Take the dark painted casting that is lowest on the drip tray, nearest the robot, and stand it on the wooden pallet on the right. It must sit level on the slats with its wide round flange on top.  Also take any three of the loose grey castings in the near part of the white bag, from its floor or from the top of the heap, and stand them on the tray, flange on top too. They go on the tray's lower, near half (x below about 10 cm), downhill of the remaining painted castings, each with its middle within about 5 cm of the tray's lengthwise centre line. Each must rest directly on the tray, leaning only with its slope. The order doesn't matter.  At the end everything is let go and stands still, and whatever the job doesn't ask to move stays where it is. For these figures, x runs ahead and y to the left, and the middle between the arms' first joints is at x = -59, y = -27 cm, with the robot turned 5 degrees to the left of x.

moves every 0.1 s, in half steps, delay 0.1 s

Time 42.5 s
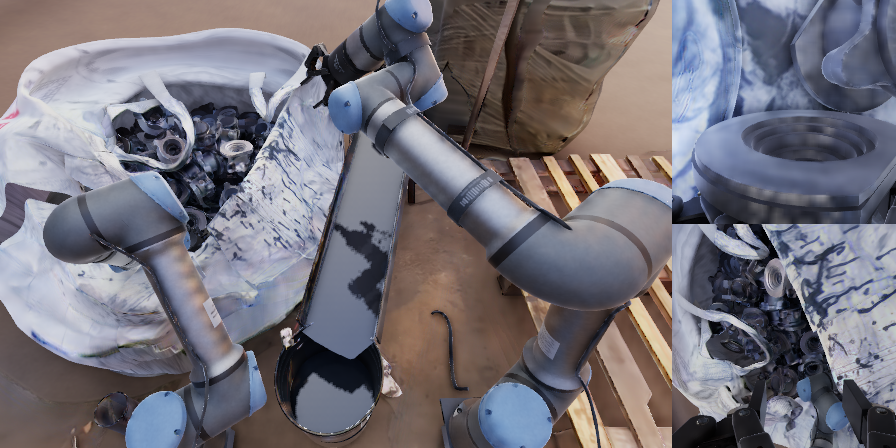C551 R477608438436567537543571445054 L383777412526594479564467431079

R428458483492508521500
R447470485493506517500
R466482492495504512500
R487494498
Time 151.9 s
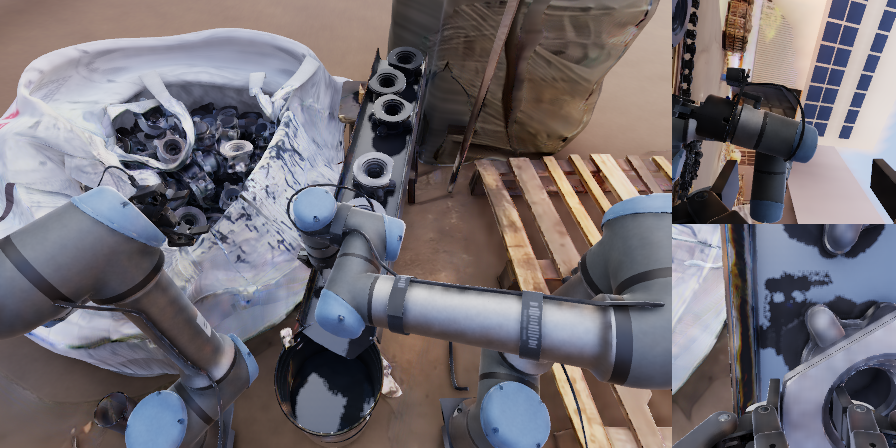C551 R494687362506598518597499475035 L431631367598479501479404518088

R500500500500500500519
R504502499499500498512
R504504499
hold
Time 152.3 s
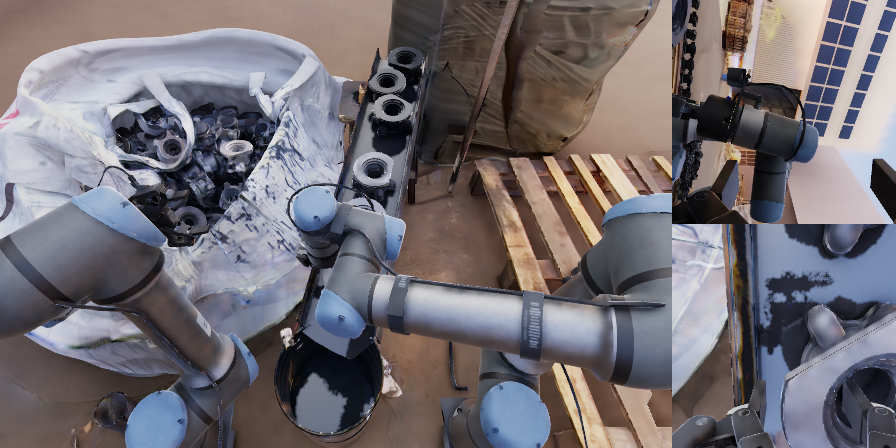C551 R494687362506598518597499475054 L431631367598479501479404518088

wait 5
R499480496
R498460492
R494430487501500502534
R493416485501500502534
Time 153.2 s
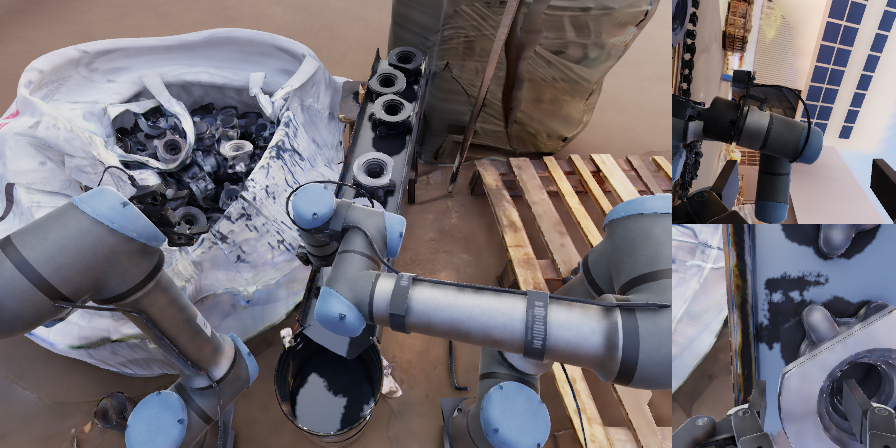C551 R494682361506598518597498475055 L431631367598479501479404518088

R492396481501500502532
R492386480500500500519
R492400481500500500507
R495420485
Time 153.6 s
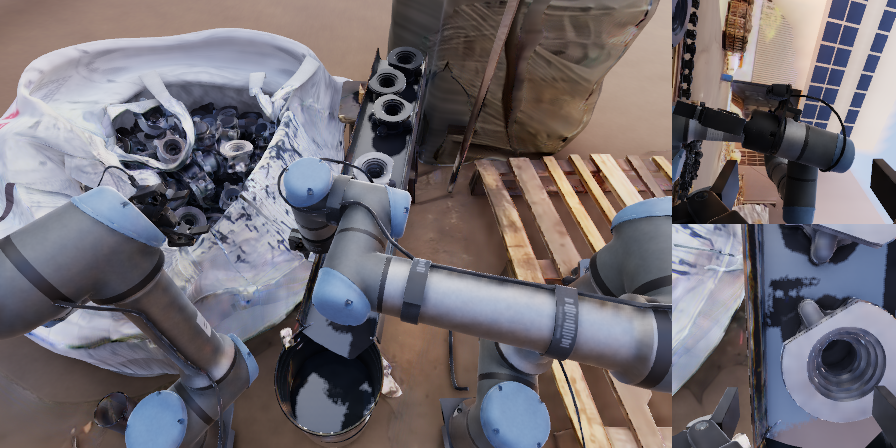C551 R492663358506598518597498475087 L431631367598479501479404518088

R498458492
R499480496
hold
hold
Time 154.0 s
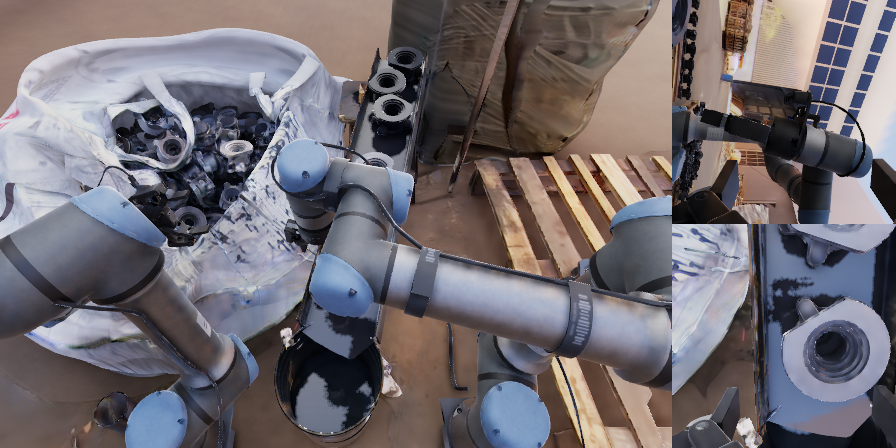C551 R492658357506598518597498475087 L431631367598479501479404518088

hold
hold
hold
hold
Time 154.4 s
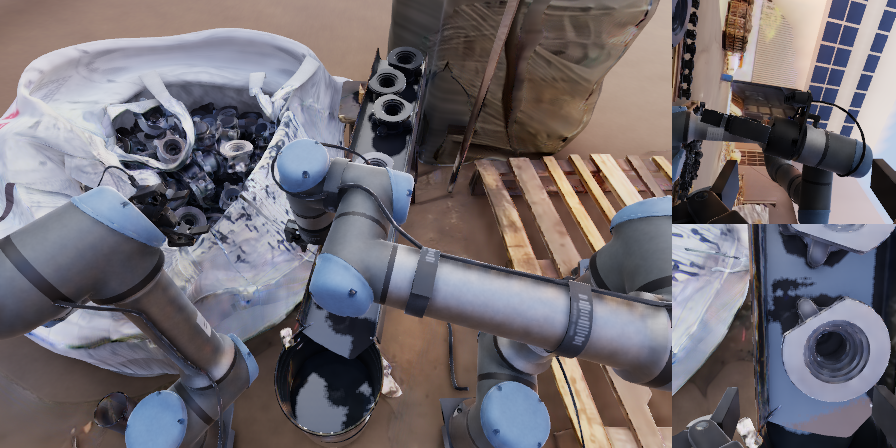C551 R492658357506598518597498475087 L431631367598479501479404518088

hold
hold
hold
hold
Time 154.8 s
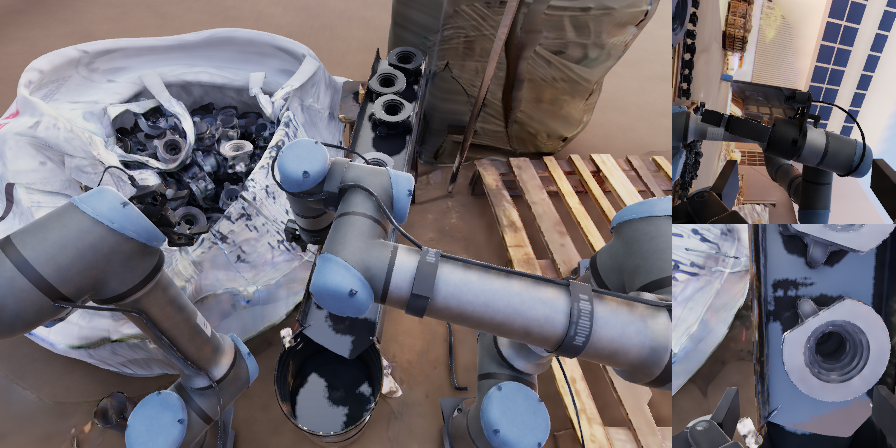C551 R492658357506598518597499475087 L431631367598479501479404518088

hold
hold
hold
hold
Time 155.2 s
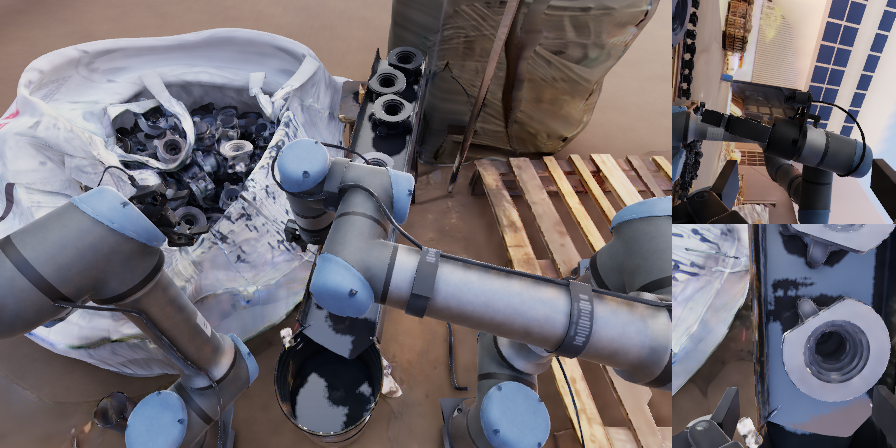C551 R492658357506598518597499475087 L431631367598479501479404518088

done
